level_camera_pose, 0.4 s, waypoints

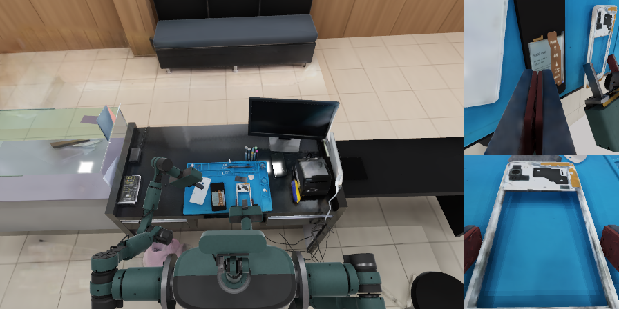R 29 1297 605, -3 52 85, 100 -2 4, 74. L -188 1222 654, 60 80 -1, 80 -60 -2, 0. Camera 1316, -2 82 57, 100 3 0
R507824401497552585600498504074 L453805413560580499580440498000

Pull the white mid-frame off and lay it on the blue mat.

R507824401497552586600498504086 L453805414
